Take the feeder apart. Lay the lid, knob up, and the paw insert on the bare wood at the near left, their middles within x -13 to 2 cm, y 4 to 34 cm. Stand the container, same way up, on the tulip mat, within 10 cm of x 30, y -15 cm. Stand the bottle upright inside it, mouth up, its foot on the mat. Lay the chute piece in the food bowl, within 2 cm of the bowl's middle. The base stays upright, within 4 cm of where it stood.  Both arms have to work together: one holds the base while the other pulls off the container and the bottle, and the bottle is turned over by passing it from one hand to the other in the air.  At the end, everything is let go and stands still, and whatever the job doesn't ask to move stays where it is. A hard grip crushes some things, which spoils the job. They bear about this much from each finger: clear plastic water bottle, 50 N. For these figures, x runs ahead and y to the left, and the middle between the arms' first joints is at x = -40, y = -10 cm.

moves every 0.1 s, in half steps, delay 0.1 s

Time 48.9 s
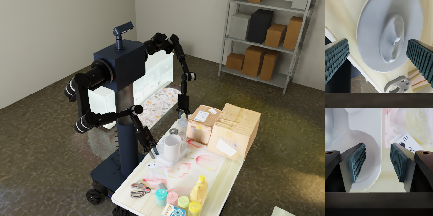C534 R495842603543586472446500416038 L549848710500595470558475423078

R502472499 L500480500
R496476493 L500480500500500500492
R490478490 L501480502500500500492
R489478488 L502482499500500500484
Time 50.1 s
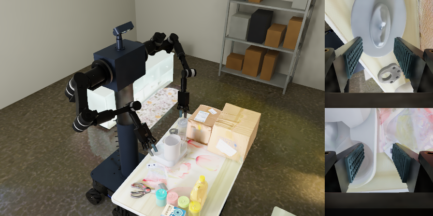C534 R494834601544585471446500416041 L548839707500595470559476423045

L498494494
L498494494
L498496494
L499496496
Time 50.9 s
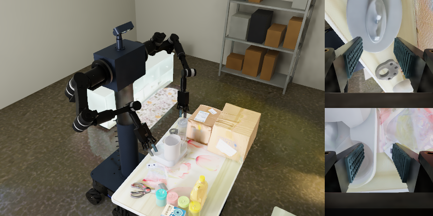C534 R494834601544585471446500416041 L547837705500595470559476423045

L499498496
L498496497
L498496497
L501498497
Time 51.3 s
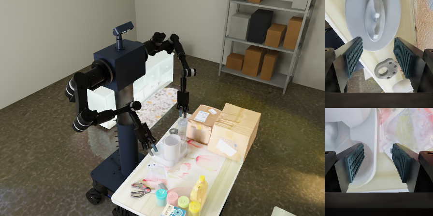C534 R493834601544585471446500416041 L547836704500595470559476423045

L501498497
L498496497
L498496497
hold
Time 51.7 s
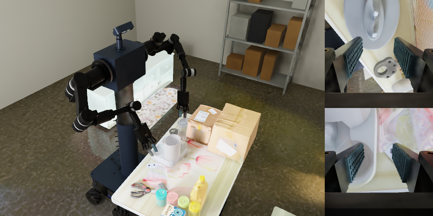C534 R493834601544585471446500416041 L547835703500595470559476423045

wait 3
R502492496
R513472484501500502500
R523442470501498504500
R529416464499496503500
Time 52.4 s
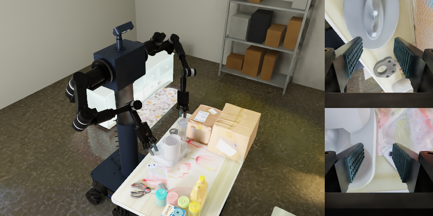C534 R495830599543586472446499416041 L547835703500595470559475423045

R530400465501496502500
R524394472501494502500
R519400482502494499500
R513418491
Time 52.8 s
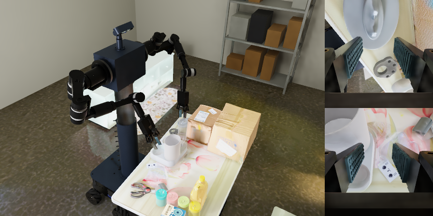C534 R500810593542587475450499413041 L547835703500595470559475423045

R507448496502498499500
R503480498
R502494496
R500498500
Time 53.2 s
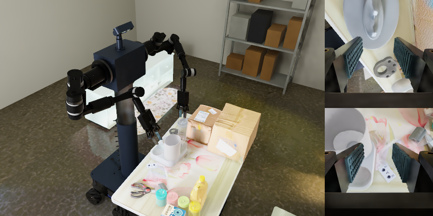C534 R501800592543587476452500412041 L547835703500595470559475423045

hold
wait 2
L499502498499502498500
L496506491501508497500
L492510481503516498500
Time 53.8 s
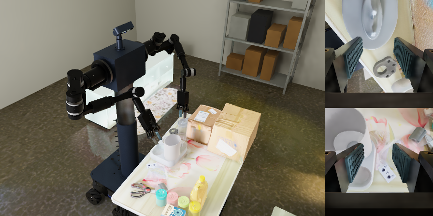C534 R501800592543587476452500412041 L546835702500595470557475422045

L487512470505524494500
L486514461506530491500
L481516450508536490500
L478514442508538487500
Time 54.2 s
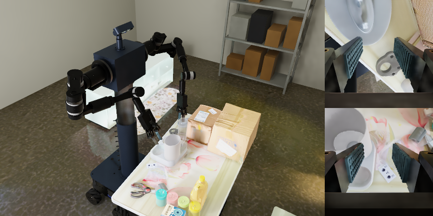C534 R501800592543587476452500412041 L543838696499597474540477411045

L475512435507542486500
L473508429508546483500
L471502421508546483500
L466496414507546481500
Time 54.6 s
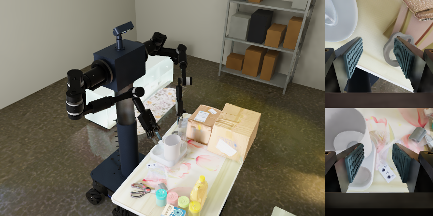C534 R501800592543587476452500412041 L539841682503598480507480402045

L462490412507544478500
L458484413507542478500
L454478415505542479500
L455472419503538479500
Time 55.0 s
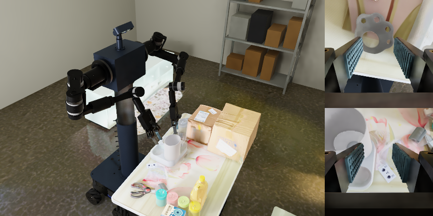C534 R501800592543587476452500412041 L531838664513598484472488405045

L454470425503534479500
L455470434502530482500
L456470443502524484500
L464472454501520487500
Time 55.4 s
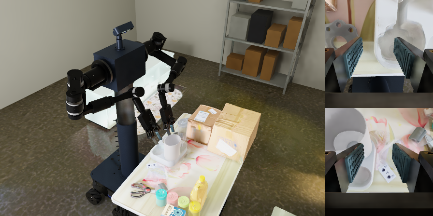C534 R501800592543587476452500412041 L522832649523595482449496414045

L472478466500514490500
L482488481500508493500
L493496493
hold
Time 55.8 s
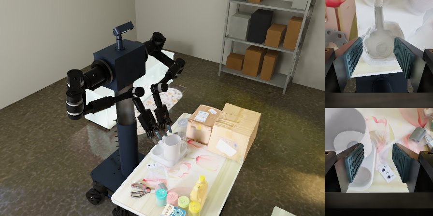C534 R501800592543587476452500412041 L518828643528594480441500419045

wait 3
L525520529504486509500
L577558593514454527500
L610570633519430538500
L586548609513442530500
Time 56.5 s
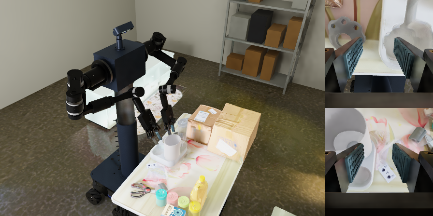C534 R501800592543587476452500412041 L528836656518598491461499408045

L539518546505476511500
L507502507
hold
hold
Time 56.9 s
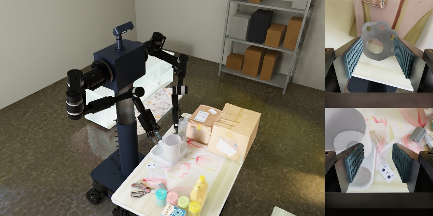C534 R501800592543587476452500412041 L537840666511599498479501402045

hold
hold
L498512501500500500539
L497524499500500500539
L497528499500500500529
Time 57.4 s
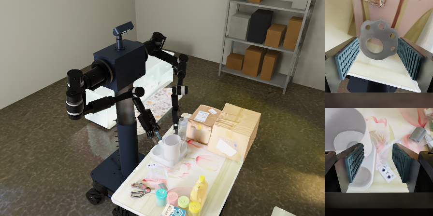C534 R501800592543587476452500412041 L536841666511599498479501402064

L497526499500500500510
L496522501
L494518499
L499518498
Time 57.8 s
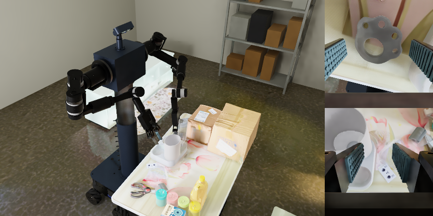C534 R501800592543587476452500412041 L535846666511599498479501402083

L500516500
L500514500
L500514500
L500514500
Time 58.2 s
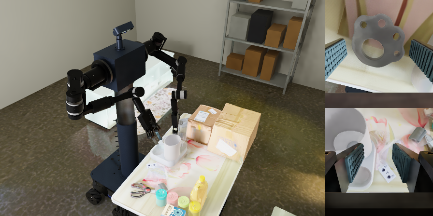C534 R501800592543587476452500412041 L535850666511599498479501402083

L500512500
L499510498
L499508498
L498506501
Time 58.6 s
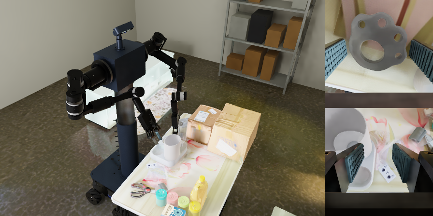C534 R501800592543587476452500412041 L535852666511599498479501402083

L500502500500500500495
L500500500500500500495
L500500500500500500495
L500500500500500500491
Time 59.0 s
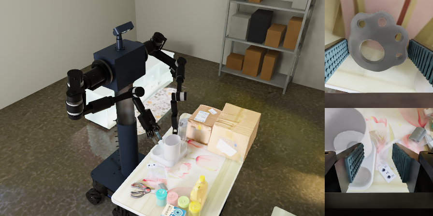C534 R501800592543587476452500412041 L535853666511599498479501402078

L500500500500500500491
L500500500500500500491
L500500500500500500491
L500500500500500500495
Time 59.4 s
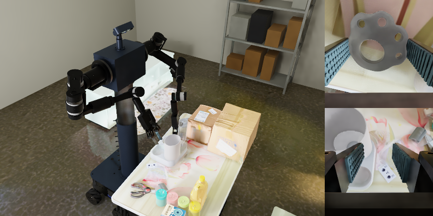C534 R501800592543587476452500412041 L535853666511599498479500402074

L500500500500500500495
L497490507500500500495
L496480512500500500506
L496480512
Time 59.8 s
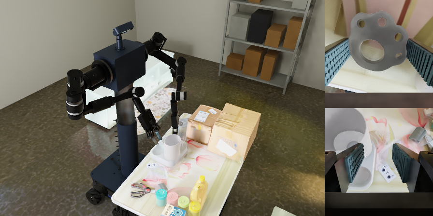C534 R501800592543587476452500412041 L535852667511599498478501402073

L499490506
hold
hold
hold
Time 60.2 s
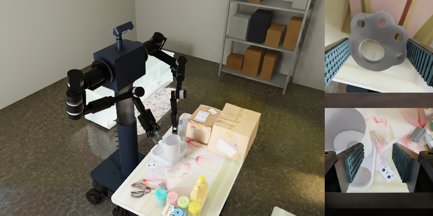C534 R501800592543587476452500412041 L535850668511599498478501402073

L495500511
L491502523
L491502526
L489502527
L489502527
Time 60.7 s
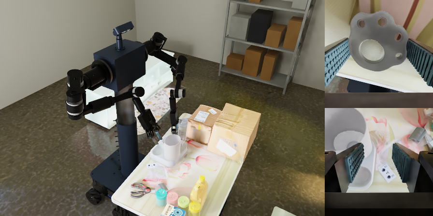C534 R501800592543587476452500412041 L533850672511599498479500402074

L491502526
L491504526
L494502516
L498510511
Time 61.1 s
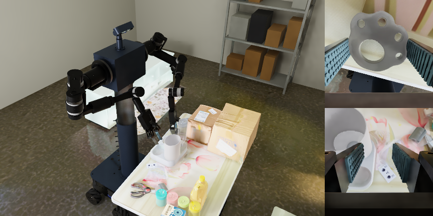C534 R501800592543587476452500412041 L530850677511599498478500402074

L496518512
L496512508500500500514
L498502501500500500510
L500500500500500500508
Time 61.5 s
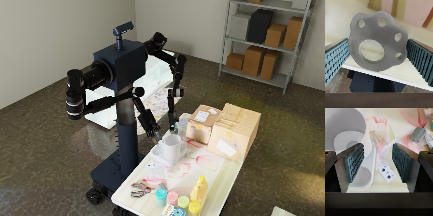C534 R501800592543587476452500412041 L530853679511599498479501402077

hold
hold
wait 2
L500488500
L500476500
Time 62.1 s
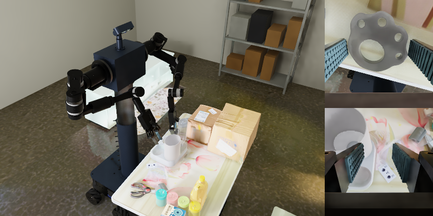C534 R501800592543587476452500412041 L530852679511599498478501402081

L500472500
L500472500500500500495
L502472499500500500495
L498474494500500500495
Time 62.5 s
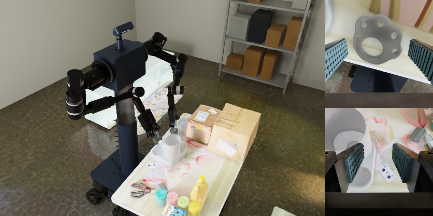C534 R501800592543587476452500412041 L530846679511599498478501402079

L494476487500500500491
L494478485500500500491
L494478485500500500491
L494478485500500500491
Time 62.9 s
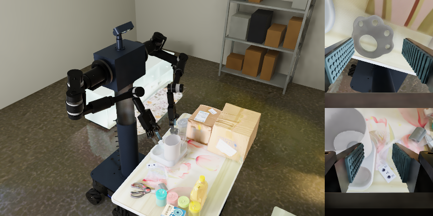C534 R501800592543587476452500412041 L529841677511599498478501402066

L494478485500500500491
L494478487500500500491
L496488493500500500491
L499498498500500500491
